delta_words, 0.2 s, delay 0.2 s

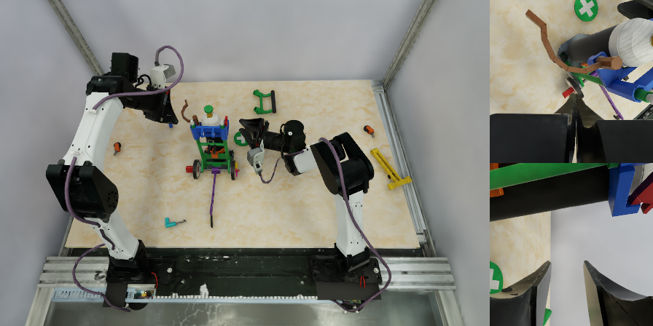R -40 806 593, -96 -1 27, 6 -98 20, 36. L -239 713 562, 57 73 38, 77 -33 -54, 0. Camera 946, -3 87 49, 100 4 0

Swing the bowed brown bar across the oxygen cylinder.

R right 0 tipaway 0 open 1 L right 12 down 13 away 3 tipnear 1 cw 2 tipright 2
